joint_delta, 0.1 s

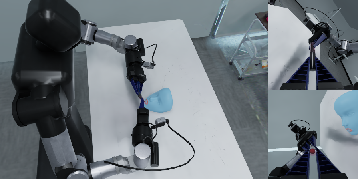R joints -15 -37 8 -88 -123 68 -93, 363 -78 213, 27 96 -7, 2 -8 -100, 17. L joints -31 38 -29 -89 120 58 129, 352 -30 211, 2 -99 -16, -70 -13 71, 16. Camera 230 -629 1144, 9 55 -83, 99 -16 0

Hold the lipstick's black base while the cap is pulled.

R502500500496501496501483 L500500500500500500500484
